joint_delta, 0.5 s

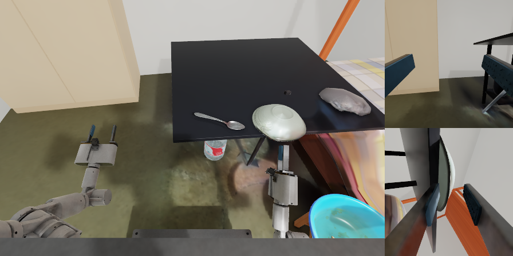R joints -101 88 87 -60 10 -74 -98, 456 -339 721, 84 -12 54, -53 7 84, 33. L joints -111 -93 114 -12 -25 -71 9, 646 424 625, 97 0 24, 0 -100 0, 94. Torso joints 18. Base. Camera 62 -1 1282, 66 0 -75, 0 -100 0

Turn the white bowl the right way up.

R518499502475503543497499 L500500502500498500500500 B500500500
